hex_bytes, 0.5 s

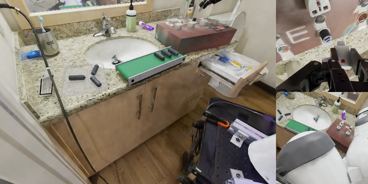R 382 167 895, -37 85 37, -93 -33 -18, 23. Camera 354, 3 70 71, 100 -4 0

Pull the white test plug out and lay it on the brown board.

91A7E378E79D972C3CFF8
